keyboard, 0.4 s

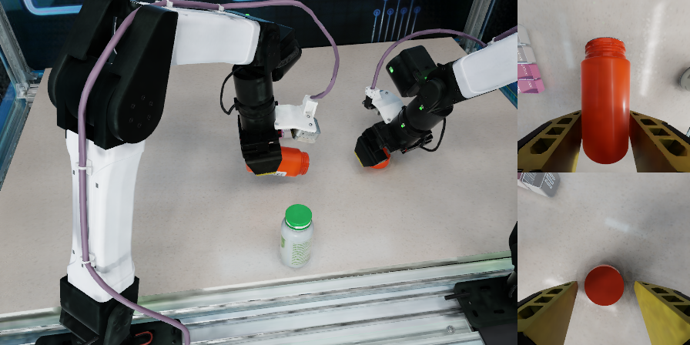R 237 598 662, -24 90 36, 87 3 50, 73. L 3 543 588, 9 99 7, 11 6 -99, 52. Camera 620, 0 70 71, 100 1 0

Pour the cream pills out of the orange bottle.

R> r2 L> f1 x16
